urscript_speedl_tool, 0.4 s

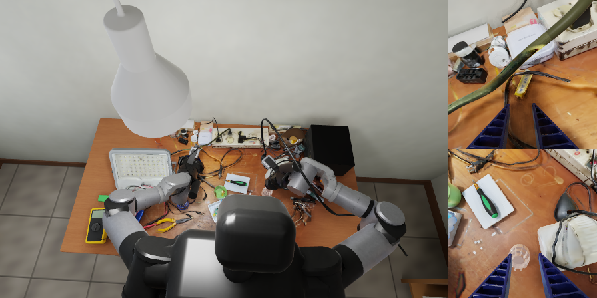R 199 1110 398, -30 89 33, 74 0 67, 35. L -143 1217 556, 12 57 81, 94 21 -29, 30. Camera 1246, 0 90 44, 100 0 0

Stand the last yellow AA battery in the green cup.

speedl(in_tool([0.000, 0.000, 0.000, 0.00, 0.00, 0.00]), a=5) # right
rq_move(166) # right
speedl(in_tool([0.002, 0.002, 0.029, 0.00, 0.00, 0.00]), a=5) # left
rq_move(181) # left
